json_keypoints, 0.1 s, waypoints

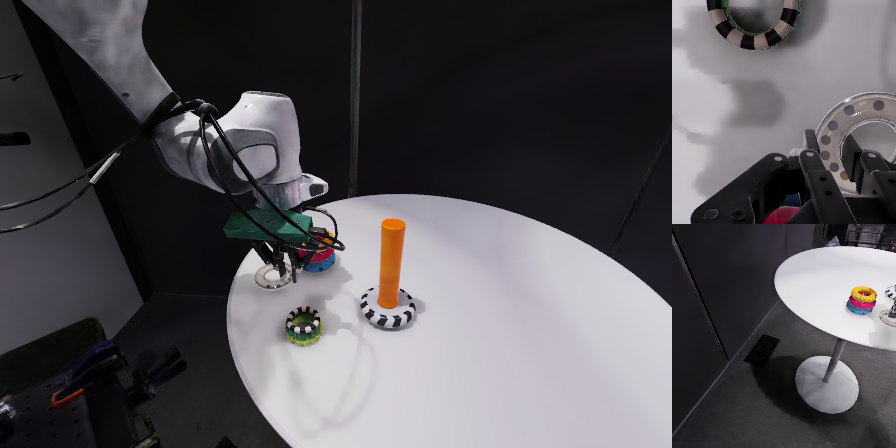R 513 0 45, 1 -1 -100, -59 81 -1, 24. Camera 252 -417 428, 60 64 -48, 72 -69 -2
{"arm": {"points": [511.8, 0.2, 165.1, 525.5, -18.0, 45.3, 499.7, 17.1, 44.9]}}

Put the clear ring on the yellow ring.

{"arm": {"points": [512.7, 1.4, 232.6, 518.9, -7.0, 112.6, 506.7, 8.8, 112.5]}}
